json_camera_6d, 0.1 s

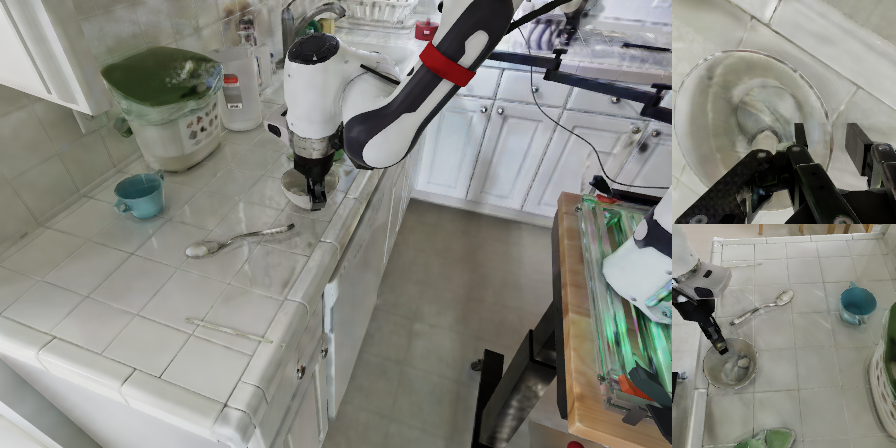R -46 -53 794, -5 53 85, 18 84 -51, 36. Camera 537, 0 -75 -66
{"arm": {"position": [-0.046, -0.053, 0.794], "rotation": [0.983, -0.127, 0.135, 0.179, 0.839, -0.513], "gripper": 0.036}}

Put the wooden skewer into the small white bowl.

{"arm": {"position": [-0.046, -0.055, 0.792], "rotation": [0.982, -0.129, 0.135, 0.181, 0.838, -0.514], "gripper": 0.036}}
